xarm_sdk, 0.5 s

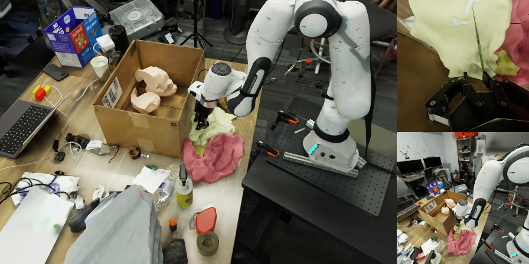R 488 211 103, 25 10 -96, -72 68 -11, 41. Camera -11 924 1141, 35 -51 -78, -82 -57 0
arm.set_servo_cartesian([488.1, 211.1, 102.7, -173.3, 13.8, -131.9])
arm.set_gripper_position(391)

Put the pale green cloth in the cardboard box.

arm.set_servo_cartesian([487.2, 213.7, 103.0, -172.9, 14.1, -132.1])
arm.set_gripper_position(383)
